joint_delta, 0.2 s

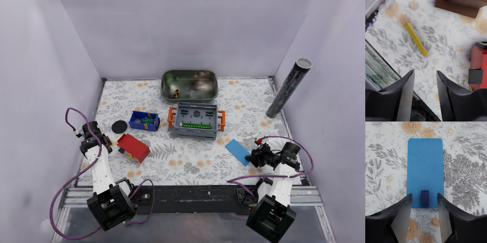R joints -35 43 21 -44 -54 -60, 183 -286 69, 65 53 -54, 63 -78 0, 40. L joints 27 56 45 -52 -17 -18, 160 432 113, 24 45 -86, 78 -61 -10, 34. Camera -196 38 975, 54 1 -84, 0 -100 -1

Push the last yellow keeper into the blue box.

R500500500500500500501 L541535504533465398500
